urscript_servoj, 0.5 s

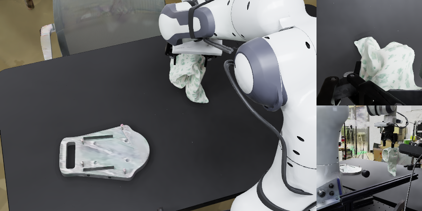R joints -2 14 8 -120 -1 133 21, 567 55 210, -2 1 -100, 27 96 1, 89. Camera -267 341 1251, 56 -13 -82, -21 -98 0
servoj([-0.0414, 0.2509, 0.1350, -2.0988, -0.0164, 2.3157, 0.3657])
rq_move(0)

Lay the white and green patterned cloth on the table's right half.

servoj([-0.0313, 0.3164, 0.1256, -2.1303, -0.0493, 2.4321, 0.3842])
rq_move(11)
